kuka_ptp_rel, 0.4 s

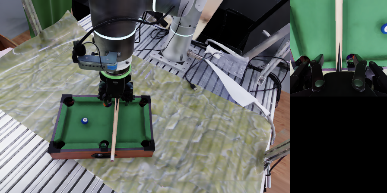R joints -5 -17 14 119 -6 45 -18, 524 -30 110, -2 0 -100, 52 -85 -1, 61. Camera 851 205 692, -57 -22 -79, -50 86 11

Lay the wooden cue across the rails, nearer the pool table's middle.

PTP_REL {A1 -0.38, A2 3.14, A3 0.61, A4 -1.75, A5 0.89, A6 -4.30, A7 -0.47}
GRIP(94.1)
